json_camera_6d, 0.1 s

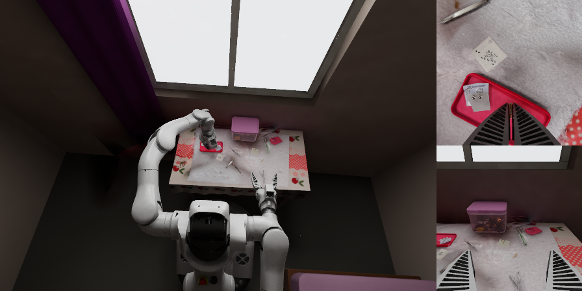R 252 161 1288, 6 -64 77, 100 5 -4, 119. L -58 13 1532, 1 46 89, -90 39 -19, 4. Camera 1389, -1 -46 -89
{"right": {"position": [0.252, 0.161, 1.288], "rotation": [0.009, -0.769, -0.639, 0.998, 0.048, -0.043], "gripper": 0.119}, "left": {"position": [-0.058, 0.013, 1.532], "rotation": [0.435, 0.798, -0.417, -0.900, 0.392, -0.187], "gripper": 0.004}}

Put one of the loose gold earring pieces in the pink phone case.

{"right": {"position": [0.252, 0.161, 1.288], "rotation": [0.009, -0.769, -0.639, 0.998, 0.048, -0.043], "gripper": 0.119}, "left": {"position": [-0.060, 0.013, 1.533], "rotation": [0.432, 0.801, -0.414, -0.902, 0.390, -0.186], "gripper": 0.000}}
